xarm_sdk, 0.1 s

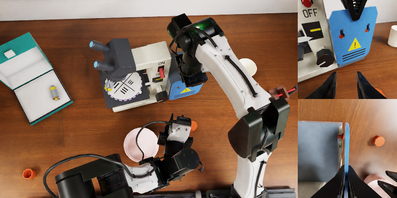R 365 -105 176, 1 -7 -100, -97 -23 1, 4. L 256 -65 122, 95 -19 -24, -20 -98 -2, 30. Camera 24 44 888, 37 -3 -93, -4 -100 1
right.set_servo_cartesian([365.2, -105.3, 176.3, 179.5, -4.2, -76.5])
right.set_gripper_position(38)
left.set_servo_cartesian([255.6, -65.3, 121.9, -174.5, -75.9, -16.8])
left.set_gripper_position(277)

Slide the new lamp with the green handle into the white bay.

right.set_servo_cartesian([362.9, -106.7, 172.3, 179.1, -4.4, -77.0])
right.set_gripper_position(0)
left.set_gripper_position(275)
